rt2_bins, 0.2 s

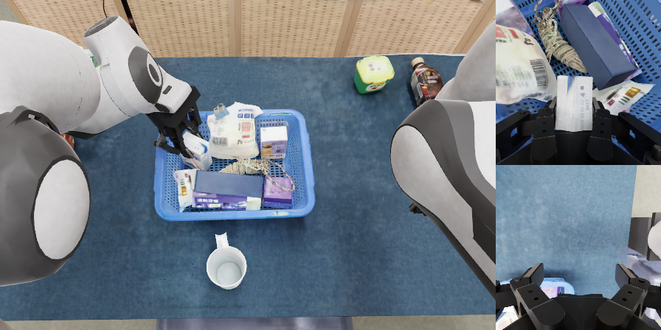R 322 -254 299, -3 -1 -100, -100 1 3, 85. L 514 136 94, -22 -36 -91, -86 51 1, 36. Camera 100 18 846, 43 -1 -90, -3 -100 0

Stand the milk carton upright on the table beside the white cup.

0 128 128 128 128 128 128 0 128 128 136 128 128 127 254
